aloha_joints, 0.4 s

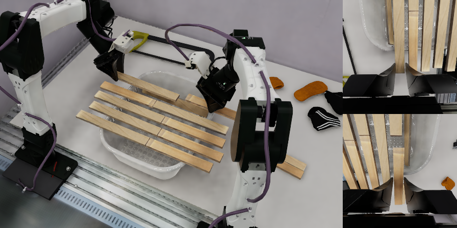R joints 24 103 96 -70 -26 -62, 317 -111 174, -1 49 -87, 100 -1 -2, 28. L joints -1 100 86 -78 42 90, 315 214 160, -3 -66 -75, -100 1 3, 28. Camera -300 -279 904, 56 28 -78, 44 -90 0
[-0.020, 1.747, 1.509, -1.353, 0.729, 1.567, 0.32, 0.422, 1.794, 1.676, -1.224, -0.448, -1.078, 0.32]

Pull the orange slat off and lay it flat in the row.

[-0.018, 1.728, 1.533, -1.354, 0.742, 1.570, 0.17, 0.417, 1.767, 1.684, -1.249, -0.440, -1.104, 0.16]
